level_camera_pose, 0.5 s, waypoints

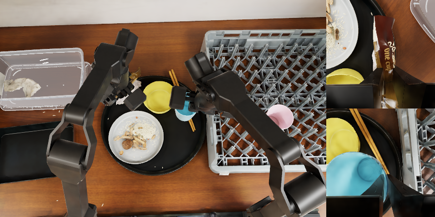R 104 760 308, -10 97 22, 98 13 -13, 2. L -141 790 380, -13 98 12, -69 -18 70, 8. Camera 905, 0 93 37, 100 0 0
R526690327490597522598513487002 L465698345487598512431482570008

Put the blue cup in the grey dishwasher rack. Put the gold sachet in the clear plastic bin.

R547677332491597522598512486000 L455680348485598514442480579000
